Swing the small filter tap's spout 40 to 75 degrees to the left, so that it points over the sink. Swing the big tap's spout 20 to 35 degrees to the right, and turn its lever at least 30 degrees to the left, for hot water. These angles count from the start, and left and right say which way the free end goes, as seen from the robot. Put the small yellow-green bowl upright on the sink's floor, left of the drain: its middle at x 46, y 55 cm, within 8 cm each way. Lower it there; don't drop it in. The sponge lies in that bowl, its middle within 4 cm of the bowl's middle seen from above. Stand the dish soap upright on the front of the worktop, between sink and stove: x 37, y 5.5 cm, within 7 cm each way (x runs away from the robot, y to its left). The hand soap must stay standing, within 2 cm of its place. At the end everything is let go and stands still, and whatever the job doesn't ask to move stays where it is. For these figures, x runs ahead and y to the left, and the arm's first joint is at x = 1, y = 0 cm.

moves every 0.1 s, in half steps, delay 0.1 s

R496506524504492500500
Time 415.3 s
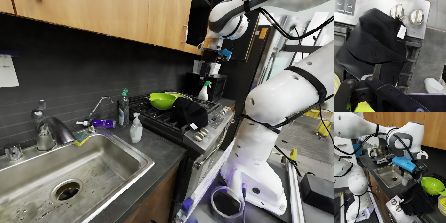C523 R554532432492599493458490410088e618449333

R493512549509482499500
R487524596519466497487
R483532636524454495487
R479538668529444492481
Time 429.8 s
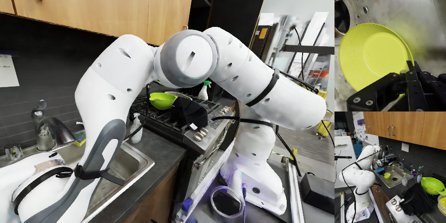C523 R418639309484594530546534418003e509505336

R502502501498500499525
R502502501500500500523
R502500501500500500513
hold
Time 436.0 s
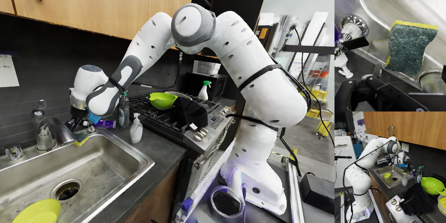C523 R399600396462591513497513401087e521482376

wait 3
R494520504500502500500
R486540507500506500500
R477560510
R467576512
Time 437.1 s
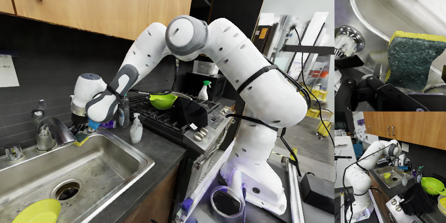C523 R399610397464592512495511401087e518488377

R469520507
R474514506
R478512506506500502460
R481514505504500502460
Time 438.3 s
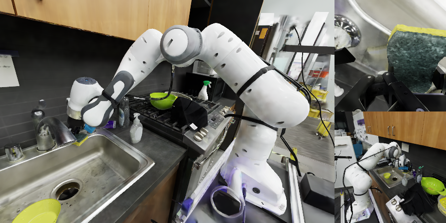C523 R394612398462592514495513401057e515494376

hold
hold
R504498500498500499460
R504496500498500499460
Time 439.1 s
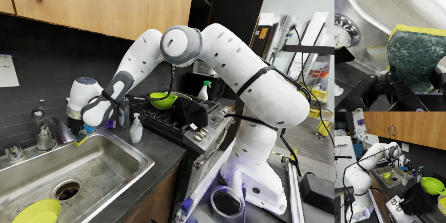C523 R394612398462592514495513401050e515494376

R504498500
R504498500
R504498500
R504498500
R504498500
R503498497
R503498497
R503498497
R503498497
R503498497
R503498497
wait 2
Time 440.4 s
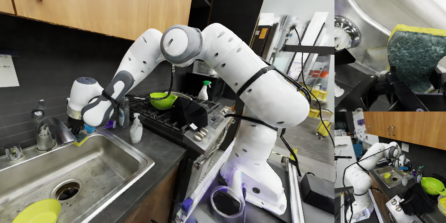C523 R394612398463592514495513401049e515494376

hold
hold
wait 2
R506484490
R515468480
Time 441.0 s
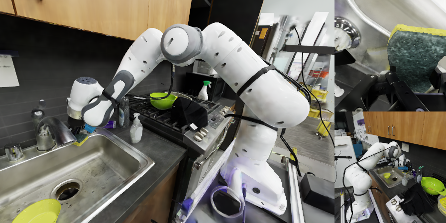C523 R394612398463592514495513401049e516493375

R554458457500502494490
R591450440501506487490
R635462428500510478490
R667474430502514473490
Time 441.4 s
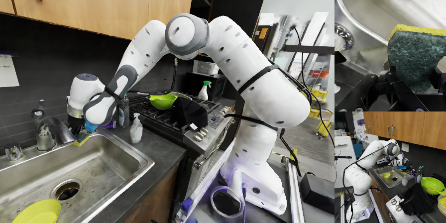C523 R400608391465593513494512401049e518486373

R689486435505516467490
R696490438505518466490
R691488429505518467490
R680484420505518467490
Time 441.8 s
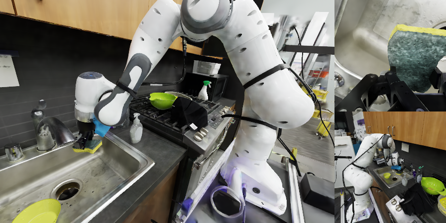C523 R424608379479597515489513401049e526471365

R656478399506516470490
R635474380504512474490
R594468359505510478490
R562466344503508482490
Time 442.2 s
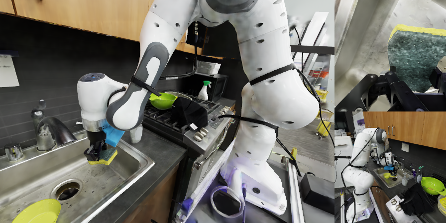C523 R449606360495598518485517403049e534461355

R519466333503506486490
R487470331502504490490
R442488345501508492490
R407506358499512491490
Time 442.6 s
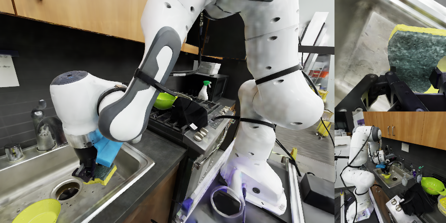C523 R453602334500598519485519403049e535460346

R367538396499518493490
R342568427499522493490
R328592460497524492490
R322606481496526494490
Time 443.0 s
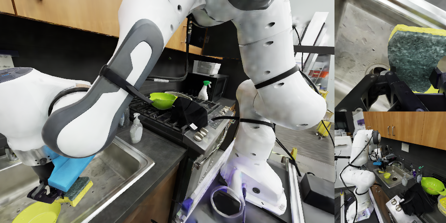C523 R437604322503598519477519405049e527471341

R334614493498524495490
R350618493498520495490
R386616488500514496490
R416612483499510497490
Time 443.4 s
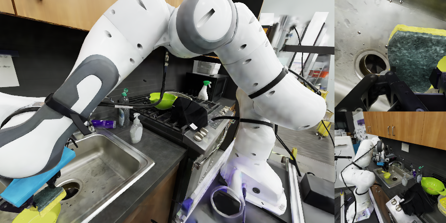C523 R417618323506598518468519407049e514490340

R445600482499506497490
R464588483
R474572485
R479562487
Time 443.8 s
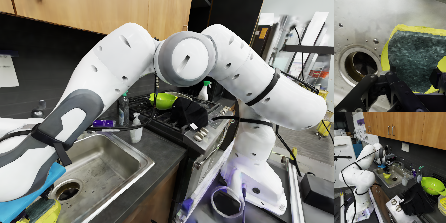C523 R413630323506598517466518408049e509505339

R483544489
R485528489
R487518490
R489512491
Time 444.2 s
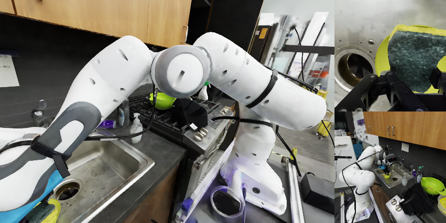C523 R412634322506598517466518408049e508509338

R493512491
R495514491
R490510492
R483502493
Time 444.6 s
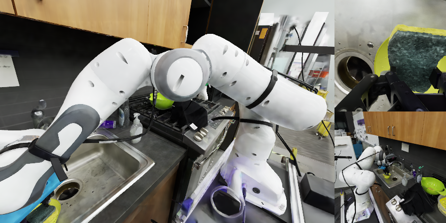C523 R413636322508598518465519408049e508511337

R480494496
R483490500
R488490502
R497494503
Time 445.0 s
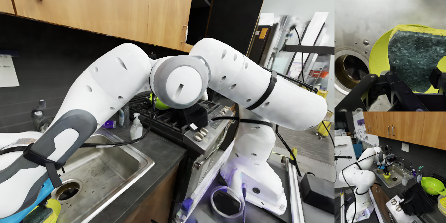C523 R411636321507598518465519408049e508514336

hold
R504500502
R504502502
R504502502
R504500502
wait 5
R503500497
R503500497
R503500497
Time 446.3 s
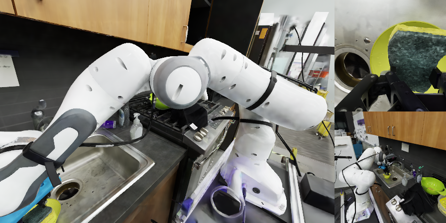C523 R411636321507598517466519408049e508514337

hold
hold
hold
R501496498
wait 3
R500496500500500500522
R500498500500500500522
R500500500500500500522
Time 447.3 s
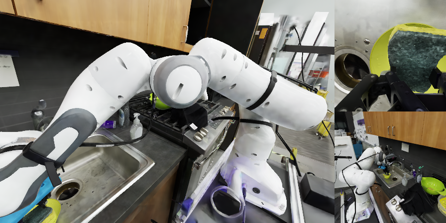C523 R411636321507598517466519408053e508514337

R499500502500500500514
R499500502500500500505
hold
hold
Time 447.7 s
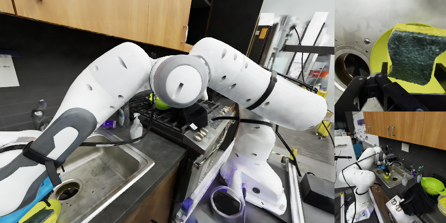C523 R411636321507598517465519408070e508513337

hold
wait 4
R497482497
R497462492
R494416493500500504493
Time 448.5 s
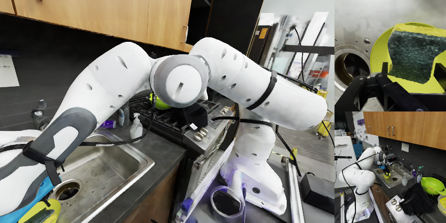C523 R410634321507598517465518408070e508511337

R495376496502498505493
R497342512504498512477
R500324526506496517482
R503320545505496526466
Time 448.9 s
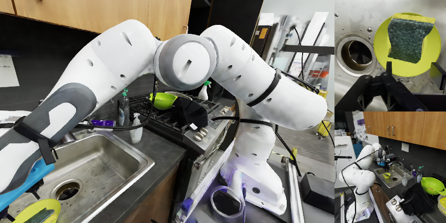C523 R406615320501599516466516407050e512499338

R506322559505496530476
R509328573502496538467
R511332578498498542477
R526356589497498538478
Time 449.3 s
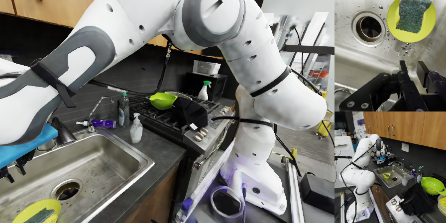C523 R402588327482597516466509406013e521478342

R541378596498500532487
R559422598498500521495
R572456594501498513500
R577480587501498509500
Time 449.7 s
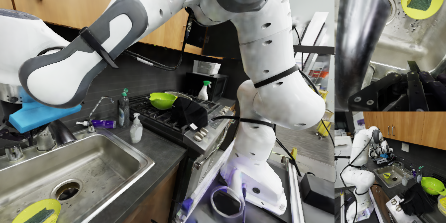C523 R408573341470594514465502406000e533463347

R574492582503498508500
R566492581503498508500
R560492587503500508500
R554492591503500508500
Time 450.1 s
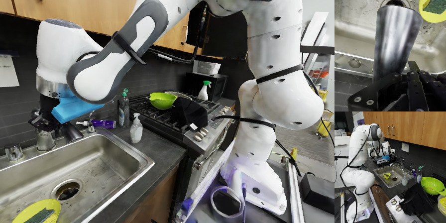C523 R418573352466593513465501406000e540456351

R548492595503500508500
R535492583504500506500
R525490571504500506500
R513490547
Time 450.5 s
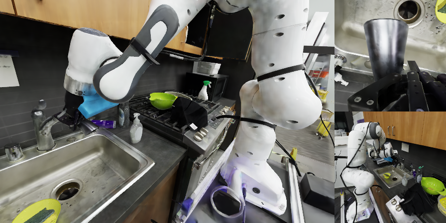C523 R424573363464592514465500406000e545453354

R503490529
R494480500503494510500
R487468479500488515500
R460442475502478531500
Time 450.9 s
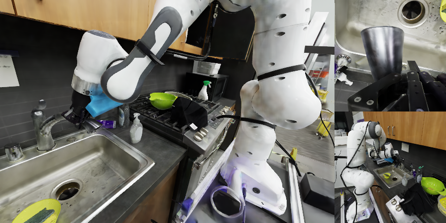C523 R425572364460591513467499406000e547452355

R436420476503470545500
R408410523510472549500
R390412574514476551500
R374434608516482545500
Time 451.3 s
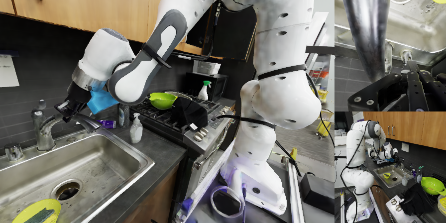C523 R416560363439579507481495402000e547452356

R356458619516486539500
R352502582511490526500
R350534538507494516500
R373536487503496508500
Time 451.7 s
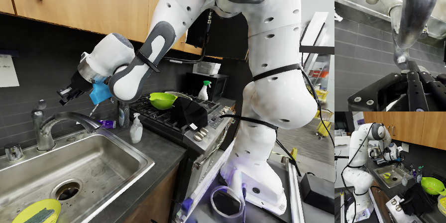C523 R403556378429569509486498401000e540457360

R396526458501498503500
R412510445500502500500
R424502449501506498500
R428496460502508496500
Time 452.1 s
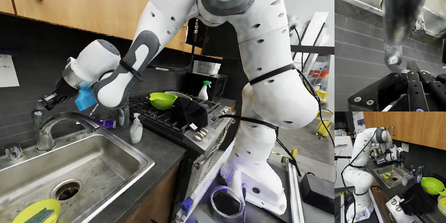C523 R394560371429570508488498401000e533463359

R428496464501510498500
R436496476500508500500
R445496486499506502500
R454496496
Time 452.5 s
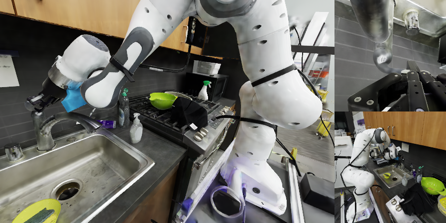C523 R390560366430571509485498401000e531464355

R459496500
R461496501
R461496501
R462494502
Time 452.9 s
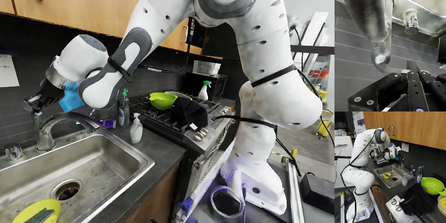C523 R389561366431572509484498401000e530465355

R467488502
R474484500
R481480503
R490480504
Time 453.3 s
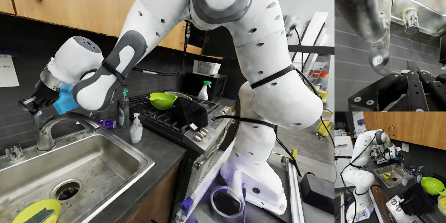C523 R385562365431571510484498401000e528467354

R495480507
R500484506
R503490503
R504492500
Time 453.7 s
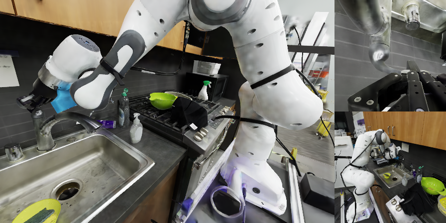C523 R384560366430570511483498401000e527468354

R506494500
R506494500
R506494500
R506494500
R507496499
R507500499
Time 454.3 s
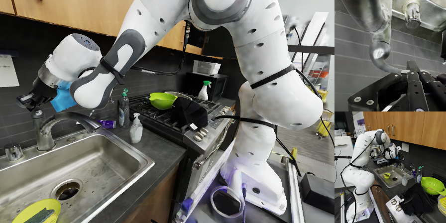C523 R384559366429570511483498401000e528467354

R507504499
R507506499
R509508499
R509510499
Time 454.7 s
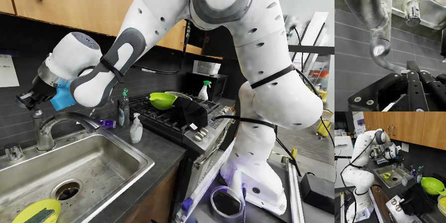C523 R384558367429570511483498401000e528467354

R507512499
R508514497
R508512497
R524502504498504495500
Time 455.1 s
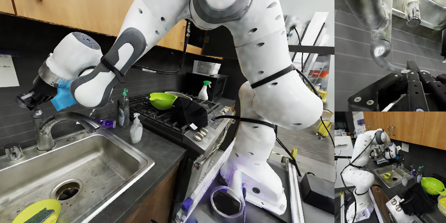C523 R384559367429570511483498401000e528467354

R540490512492508493500
R578474541487518490500
R614464566485526485500
R637468597485530483500
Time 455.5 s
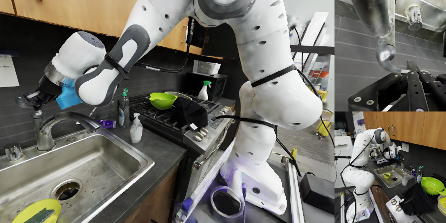C523 R389558370431572511479495402000e532463355

R650472615487530484500
R649484628490528487500
R646492635496526490500
R639498637498524488500
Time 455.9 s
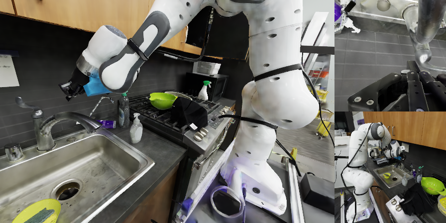C523 R411554392438576518461491408000e546453360

R632498636499522491500
R626496640499522491500
R624494641500522494500
R586516628500518494500
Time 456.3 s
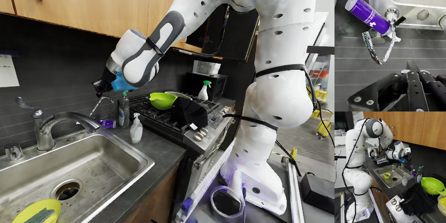C523 R430554415444579526449492414000e554449364

R550538616500514496500
R500558565500506496500
R462570525
R449556477501494498500
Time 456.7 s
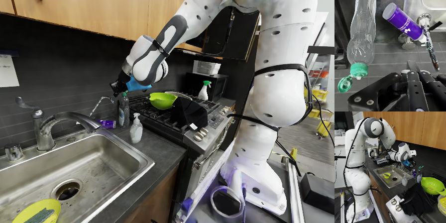C523 R439560428449581529444494418000e556449367

R451536450501492498500
R458514433501490498500
R464500425503490497500
R465496423502488494500
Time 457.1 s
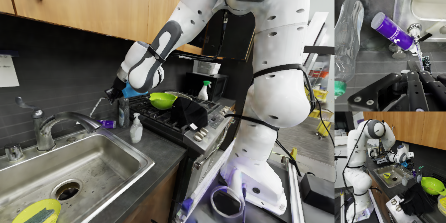C523 R435565419449582526448494415000e551451366

R463498422503486493500
R459496427502486490500
R451494435503486488500
R449490451505488489500
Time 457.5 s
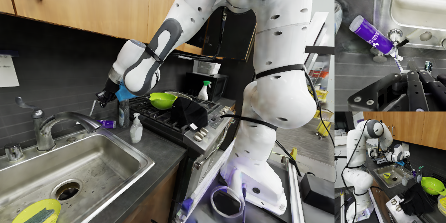C523 R431566406449583522455496411000e550451362

R449490462504490491500
R458494481503494493500
R467498495502498494500
R474500505
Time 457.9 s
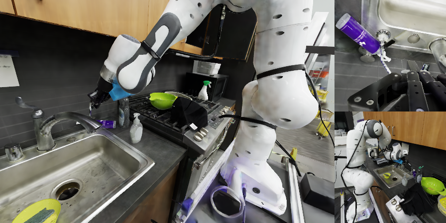C523 R427564399451585520459498409000e550451360

R475502507
R475502507
R475502507
R478502506
